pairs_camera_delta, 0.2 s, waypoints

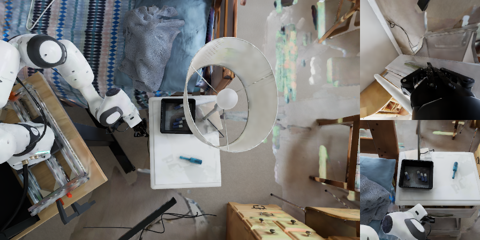R -189 85 1274, 34 63 70, 24 -78 58, 1. Camera 1230, 0 -11 -99

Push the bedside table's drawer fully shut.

position x=+32 y=-9 z=+3 rotation rx=+0.9 ry=+4.7 rz=-3.0 grip=-1
